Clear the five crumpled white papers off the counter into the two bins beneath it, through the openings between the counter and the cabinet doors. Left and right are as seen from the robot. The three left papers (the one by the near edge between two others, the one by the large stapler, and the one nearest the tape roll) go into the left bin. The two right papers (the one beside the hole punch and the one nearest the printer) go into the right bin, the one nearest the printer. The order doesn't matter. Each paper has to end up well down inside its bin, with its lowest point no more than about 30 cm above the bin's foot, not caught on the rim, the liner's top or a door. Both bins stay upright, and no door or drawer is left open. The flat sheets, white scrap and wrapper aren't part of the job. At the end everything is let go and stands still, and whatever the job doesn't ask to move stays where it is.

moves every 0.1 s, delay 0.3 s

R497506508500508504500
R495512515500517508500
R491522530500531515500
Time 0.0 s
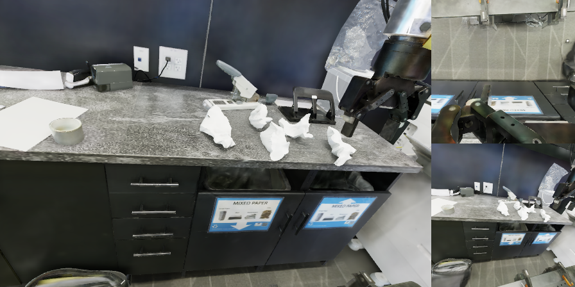C532 R578543343502599487402499482087e597450237

R490531541500542520500
R490538550498551524500
R491542554497555526500
R493542556495558527500
R495542556494558527500
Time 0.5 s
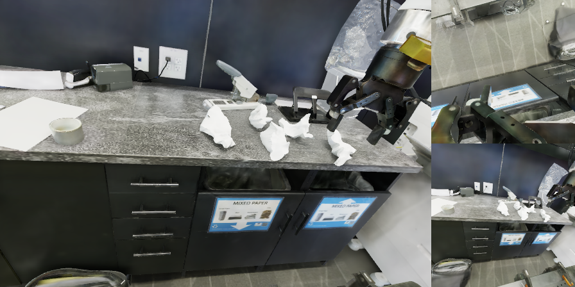C532 R574549352479597491403481518087e596449244

R499540556494559526500
R501540555493559526500
R504539552493559525500
R505538550492558525500
R508537548491557524500
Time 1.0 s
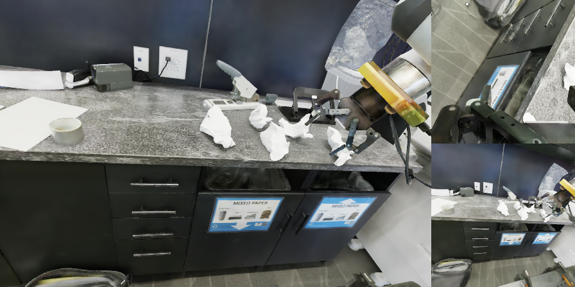C532 R571563370448585512445456571087e596447260

R510536546491555524500
R513535547492554524500
R516534547492554525500
R517533546492553525500
R517533544492551525500
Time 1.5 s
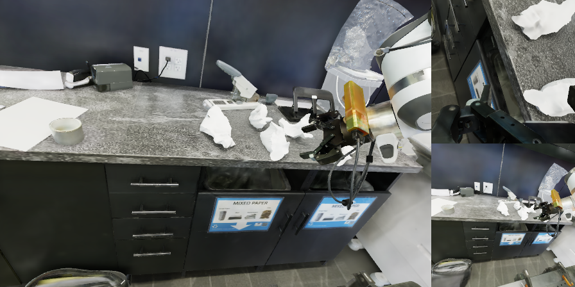C532 R572575387443567548525459588087e593449278

R515530538493545522500
R513526533494539520500
R509520526496530516500
R507515521497523513500
R504508515498515509500
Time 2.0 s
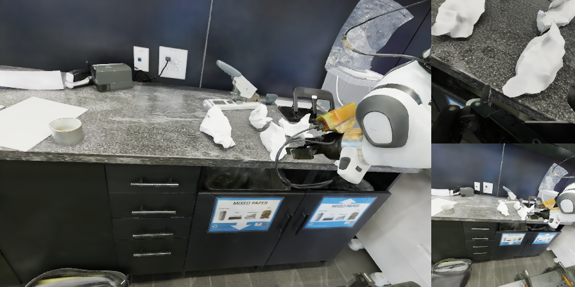C532 R577587403466556576587488548087e589455294

R501504510499509506500
R500500507500505504500
R499499505500503502500
R498499504
R498499503
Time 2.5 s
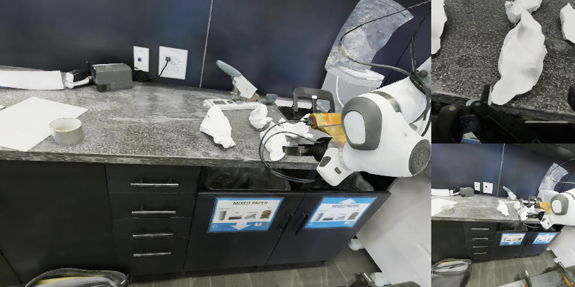C532 R579591407475555580595498531087e587458300

R498500502
hold
hold
hold
hold
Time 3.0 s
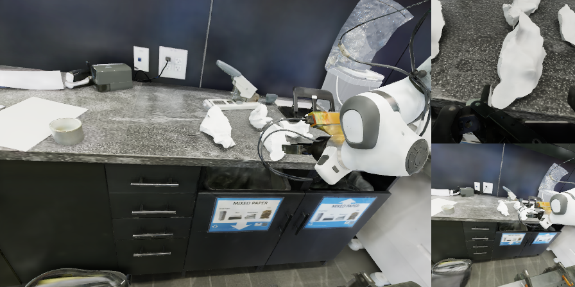C532 R579591408476554581595499530087e587458300

hold
R498505509
R496510517500499500500
R492518529
R489525537
R487529540
R487531539
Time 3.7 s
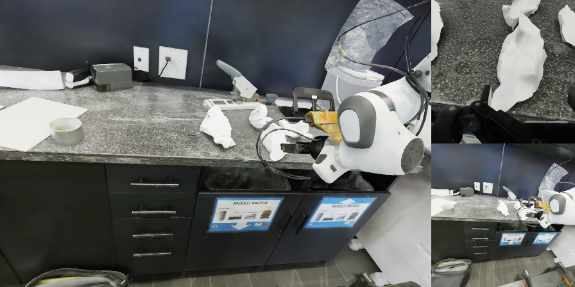C532 R578592411476554581596499530087e586460303

R489527533
R492523527
R495515519
R498510512
R499505507499500500460
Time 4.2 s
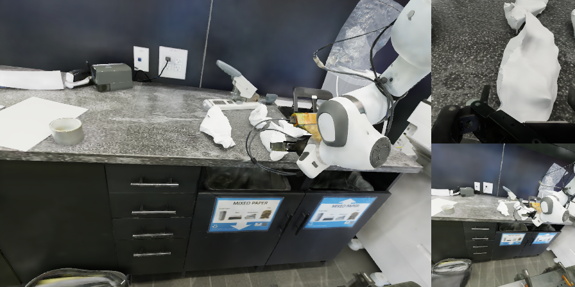C532 R574600424475554581595499531087e583468313

R500503504499500500460
R500502502499500500460e494502501
R501501500499500500460e494501500
R501502499498500499460
R501502499499499499460
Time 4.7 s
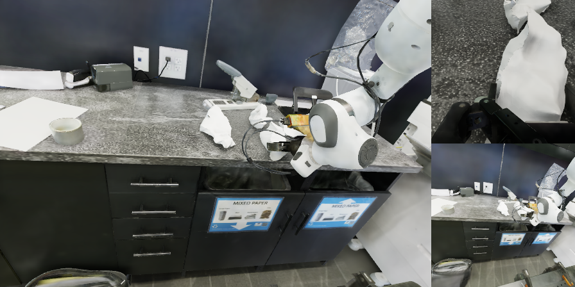C532 R573602427474553581595499530068e581472317

R502496498499499499460
R503490497499499499460
R505479491
R506469485
R506464480
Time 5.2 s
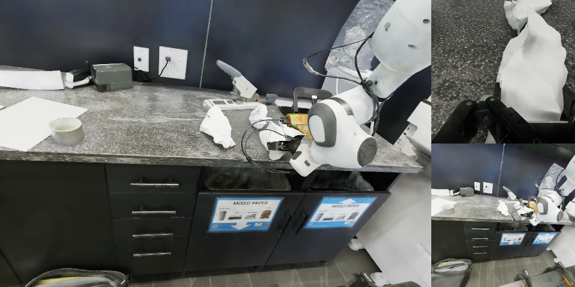C532 R573602427475554581595499530065e580471316

R506463475
R504471477
R502480480
R500487484
R499492487
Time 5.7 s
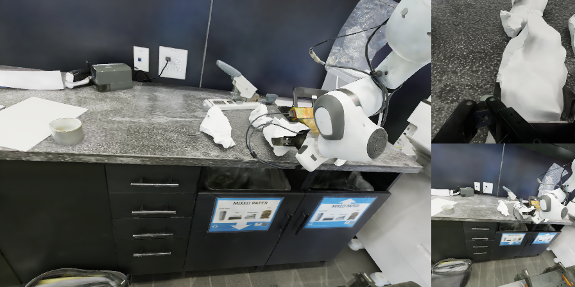C532 R575595425476554580595499530065e582467312

R499493489
R499493491
R499492492
R500493495
R500495497
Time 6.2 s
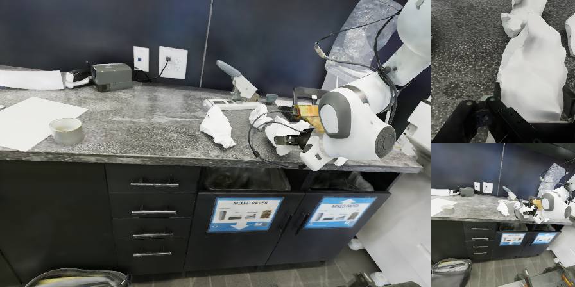C532 R575593422475555580595499530065e583465309

R500498499
hold
R500502501
R500502502
R500502502
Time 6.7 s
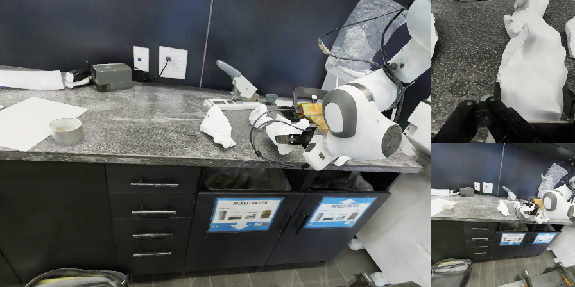C532 R575591421474554580595499531065e583463307

R500502502
R500502502
R500502502
R500502502
R500502502
R500502502
R500502502
R500502502
R500502502
R499501503
R499500502
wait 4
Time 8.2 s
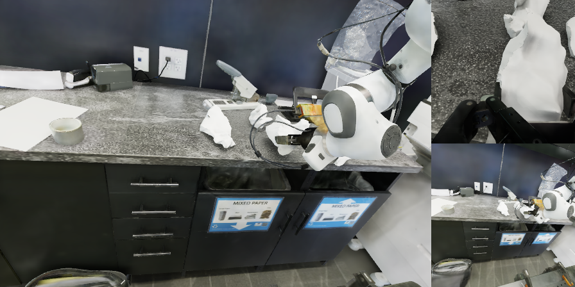C532 R575592421474554580595499531064e583463308

R500499486499497500490
R499499471497494499490
R497499446495489498490
R495495426495486498490
R494493411495483498490
R494492404496482498490
R495502409497482497490
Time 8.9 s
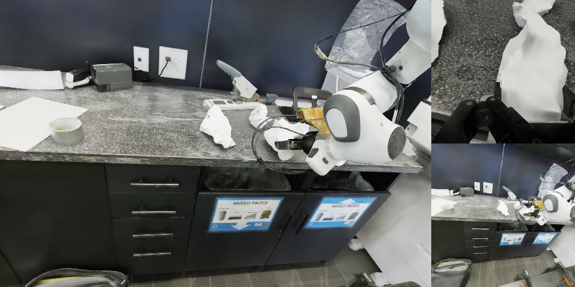C532 R574595412469560574592498540064e584462305

R496514416497483496490
R496537433497485495490
R497557448497486494490
R496573474498490496490
R497587496499494498490
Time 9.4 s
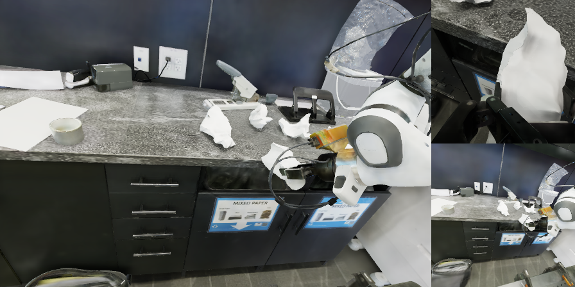C532 R571602382457567561581499559064e586458299

R497586527504501503490
R496582552509507507490
R495566572513513513490
R494551581516516516490
R493535585518518519490
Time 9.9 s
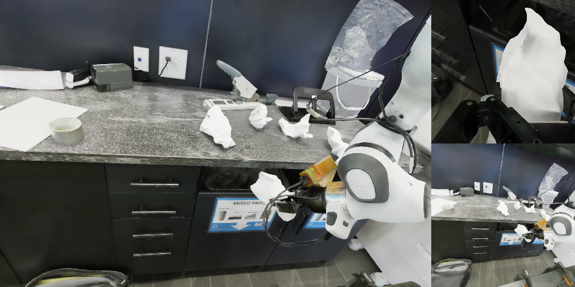C532 R568625380452565558578501563064e583471315

R493524586519519521490
R493516582519519522490e532568533
R495512578518519523490e537568528
R498508571517518522490
R502506566517517521490
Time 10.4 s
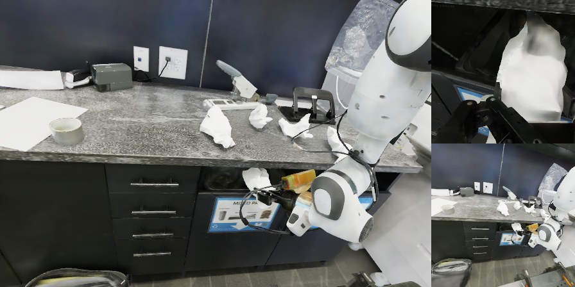C532 R563637408452538579587509549064e584496333

R503505553514515518490e536556511
R503504543511514515490e536549507
R506502530507511510524
R510500521505509505524
R509498514504506501524e528514499
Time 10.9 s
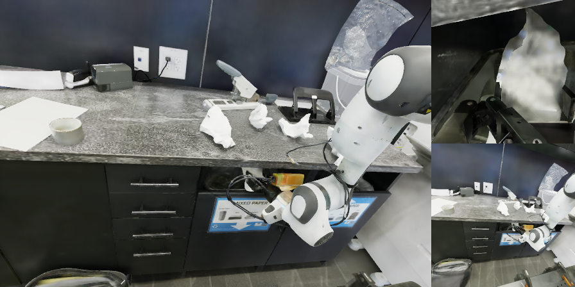C532 R560639427458512590589523539064e592514340

R506497509503504499517e528509498
R505497506502503499508
R507498505501503498500
R506499504500503498500
R503500503
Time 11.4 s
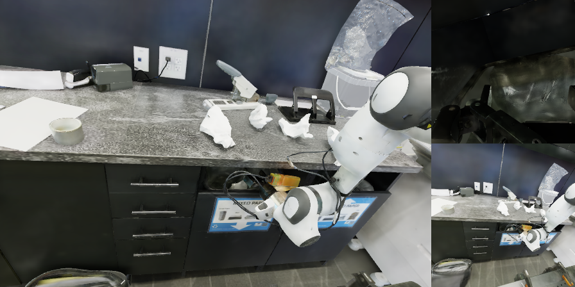C532 R560640433463505593589528535087e600522340

hold
hold
hold
hold
hold
